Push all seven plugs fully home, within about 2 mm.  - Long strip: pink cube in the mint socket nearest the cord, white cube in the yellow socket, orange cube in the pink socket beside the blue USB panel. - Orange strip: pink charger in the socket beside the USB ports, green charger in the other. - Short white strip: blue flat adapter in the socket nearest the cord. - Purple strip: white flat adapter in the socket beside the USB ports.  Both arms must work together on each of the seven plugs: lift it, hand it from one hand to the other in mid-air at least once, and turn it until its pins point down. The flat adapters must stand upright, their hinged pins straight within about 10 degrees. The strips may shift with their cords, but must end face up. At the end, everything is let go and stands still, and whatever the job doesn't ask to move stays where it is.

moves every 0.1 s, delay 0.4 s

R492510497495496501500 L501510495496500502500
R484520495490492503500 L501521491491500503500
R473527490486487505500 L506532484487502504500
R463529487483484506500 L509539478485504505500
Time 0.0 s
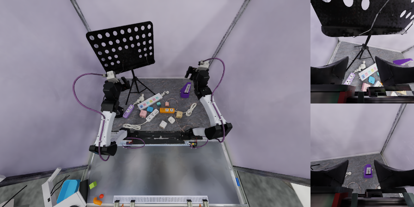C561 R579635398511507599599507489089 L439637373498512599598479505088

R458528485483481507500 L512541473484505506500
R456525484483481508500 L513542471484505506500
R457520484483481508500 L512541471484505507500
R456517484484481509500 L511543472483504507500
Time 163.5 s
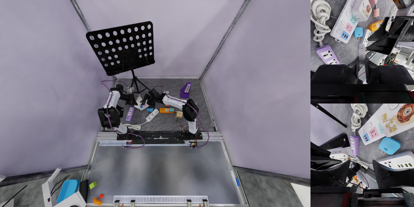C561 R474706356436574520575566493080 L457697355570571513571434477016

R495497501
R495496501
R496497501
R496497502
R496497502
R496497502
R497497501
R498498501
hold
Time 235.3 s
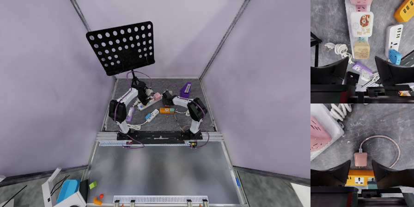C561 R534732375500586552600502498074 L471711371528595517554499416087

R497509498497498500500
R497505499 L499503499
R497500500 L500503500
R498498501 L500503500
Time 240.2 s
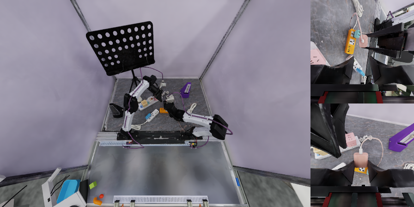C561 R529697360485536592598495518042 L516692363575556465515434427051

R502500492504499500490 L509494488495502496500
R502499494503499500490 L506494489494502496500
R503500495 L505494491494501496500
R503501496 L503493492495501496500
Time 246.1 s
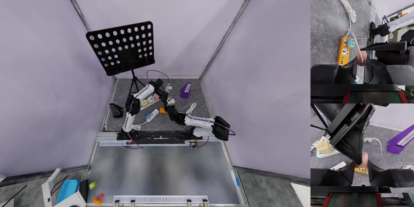C561 R529696356482528594598494520042 L530695355577550461510430429027

R508506499499504498500 L497503500502502501490
R508506489497503497500 L495503506508502501490
R507505479496501497500 L494502514514502500490
R513496476495498497500 L496505512521504500490
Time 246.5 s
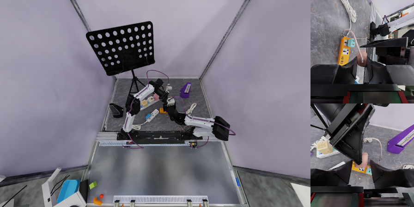C561 R529696356482528594598494520063 L530695356577551462510430429027

R521486479494497496500 L499506508525506501490
R533484497493501497500 L500506504527507500490
R538487510491503497500 L502505503526507500490
R539489522490505497500 L504506502525507500490
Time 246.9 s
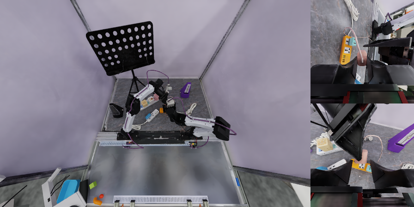C561 R529696352481530593597492523063 L529697356575555463511434425027

R539488518490504498500 L505507505524506500490
R537485511491502499500 L504508506523505500490
R538481505492501500500 L504508507523505500490
R526484502494499499500 L504504507518504500490
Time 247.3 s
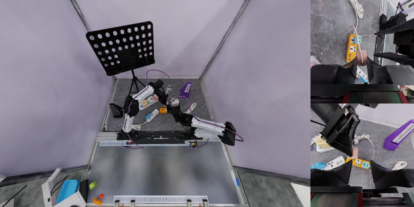C561 R538692351482535592597493521063 L528699356572563471509451413027

R527485498494499499500 L505503508519504499490
R529487496493498498500 L505503508519504499490
R538484495492500499500 L504506505521505500490
R529483496495500500500 L505502506518504499490
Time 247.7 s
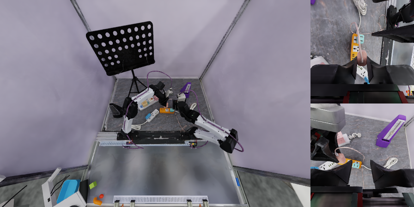C561 R552688356489542590599495514063 L528702355569570479505467406027

R526483491496499500500 L508502505518504499490
R527485488495498500500 L509504505518503498490
R535483487495499500500 L509506503518503498490
R527481490 L508504503515503498490
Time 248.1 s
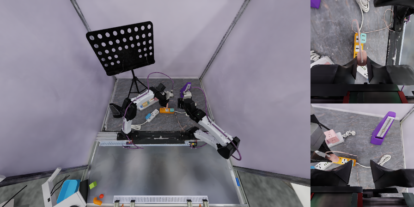C561 R565684356493547588600497509063 L528705354566574487501482402027

R519482490499498501500 L510508505512503498490
R514486490499497501500 L510512506509502498490
R517485492499499501500 L509517503507502499490
R518484493500501501500 L508518500505502500490
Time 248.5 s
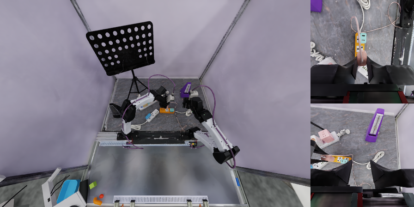C561 R574682353496551586600498506063 L529707353565575493499492400027

R511483494 L509517500505502500490
R506485496 L508514503504501499490
R505486498502499500500 L506514503503501500490
R505486499 L505515504
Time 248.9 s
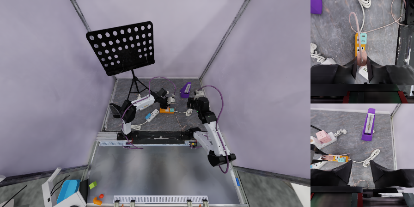C561 R580679350497552586600500504063 L530710352565576496497497400027

R507484499503501500500 L505516503
R509483499504502500500 L505518501
R509482499504502500500 L505520500501501502490
R507483500504501500500 L505518501
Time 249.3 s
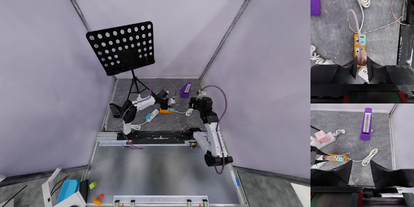C561 R583678349497552585600501503063 L531712351565576497496499400027

R504485501503500500500 L505517502
R501486501503499499500 L504517503
R500487501 L504516503
R500487501 L504515503
